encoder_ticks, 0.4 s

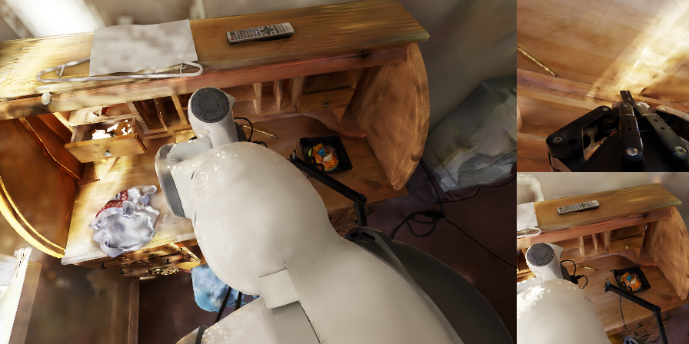R joints 5 8 -16 -128 5 165 -10, 125 646 417, 8 47 -88, -100 7 -5, 0. Camera 3 179 1026, 26 42 -87, 85 -53 0
2101,2136,1871,596,2102,3921,1931,0

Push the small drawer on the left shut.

2154,2159,1881,589,2067,3978,2024,0
